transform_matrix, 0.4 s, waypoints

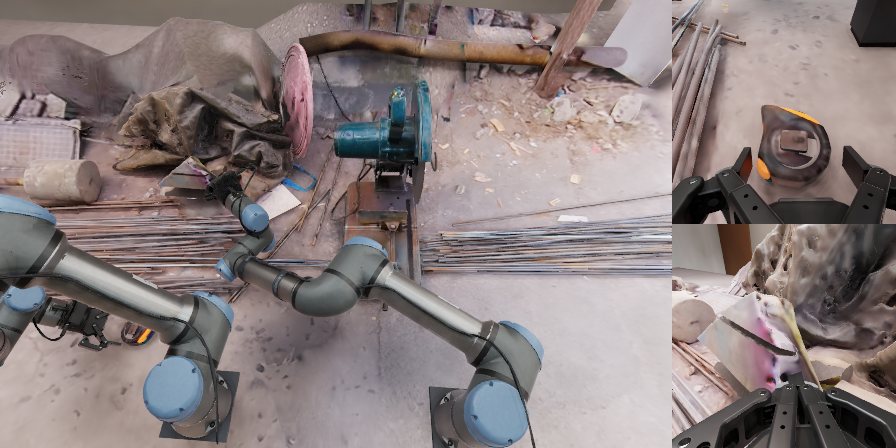R 705 477 155, 67 69 -26, 72 -70 0, 0. L 196 640 36, 1 -77 -64, -100 -2 0, 87. Camera -115 12 1173, 55 1 -83, 7 -100 3
right matrix: 0.182 0.716 0.674 0.705 0.187 -0.698 0.691 0.477 0.965 0.000 -0.261 0.155; gripper: 0.000
left matrix: 0.014 -1.000 0.013 0.196 -0.642 -0.019 -0.766 0.640 0.766 0.002 -0.642 0.036; gripper: 0.087

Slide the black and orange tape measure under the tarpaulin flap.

right matrix: 0.181 0.716 0.674 0.705 0.186 -0.698 0.691 0.477 0.966 0.001 -0.260 0.155
left matrix: 0.014 -1.000 0.012 0.197 -0.641 -0.018 -0.767 0.625 0.767 0.003 -0.642 0.022; gripper: 0.048
